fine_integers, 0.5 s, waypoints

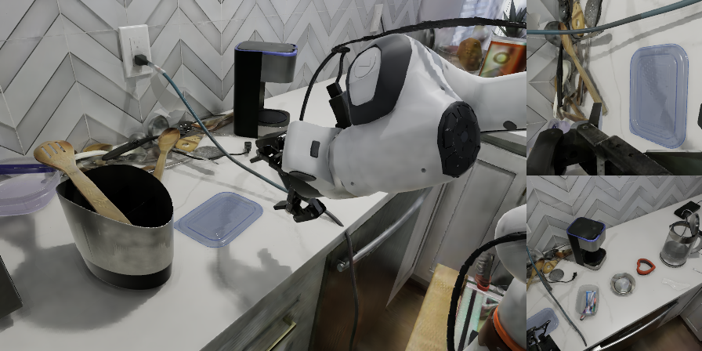R 444 82 122, 78 -23 -58, -60 -1 -80, 87. Camera 158 514 455, 48 -71 -52, -81 -58 5
44367,8202,12223,-16274,18111,-10661,8726

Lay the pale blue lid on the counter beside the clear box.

done
